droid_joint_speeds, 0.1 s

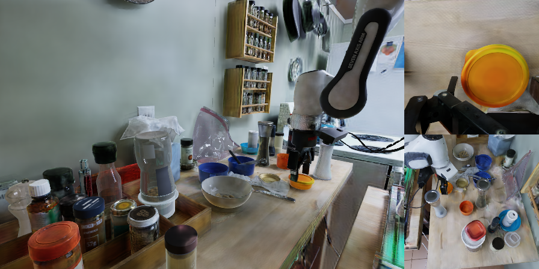R joints 29 -4 -29 -171 -10 167 14, 312 17 31, 0 0 -100, 7 100 0, 87. Camera 97 734 314, 67 -71 -21, -73 -69 2

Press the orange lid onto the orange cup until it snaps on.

[-0.22, -0.72, 0.23, 0.13, -0.06, -0.85, 0.05, 0.00]
